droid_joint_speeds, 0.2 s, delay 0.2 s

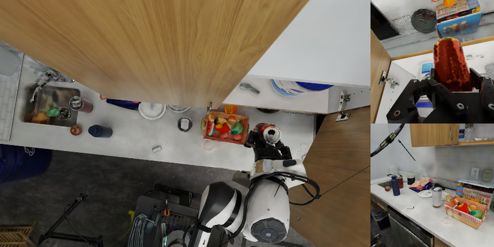R joints -9 -3 -5 -91 1 130 -3, 674 -158 653, 66 -14 -74, 19 98 -1, 66. Camera 584 93 1357, 8 3 -100, 25 -97 -1

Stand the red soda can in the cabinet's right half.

[-0.06, 0.78, 0.04, 0.94, 0.03, -0.16, 0.02, 0.25]
